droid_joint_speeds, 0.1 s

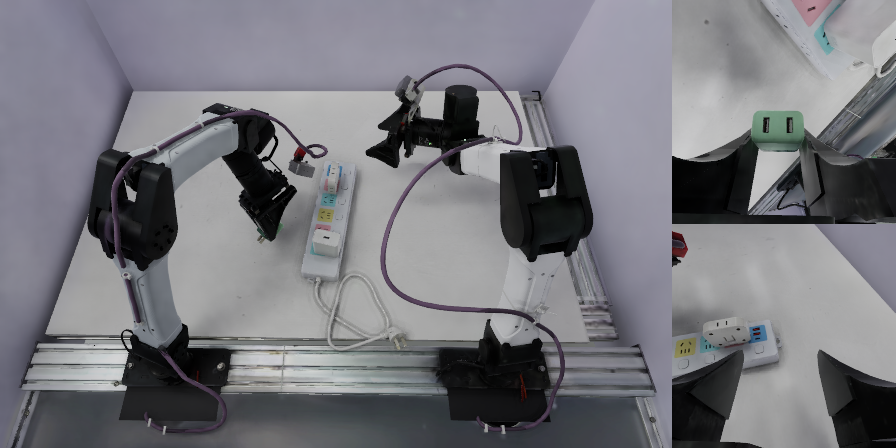R joints 9 114 70 23 -58 -18, 467 -94 136, 36 91 -19, 93 -36 0, 78. L joints -21 114 88 -73 26 31, 270 139 78, -27 -37 -89, -70 -56 45, 41. Camera -148 -24 836, 49 2 -87, 1 -100 -2

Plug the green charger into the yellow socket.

[0.00, -0.02, -0.02, 0.01, 0.00, 0.00, 0.09, 0.15, -0.06, -0.08, 0.29, 0.74, 0.70, 1.00]
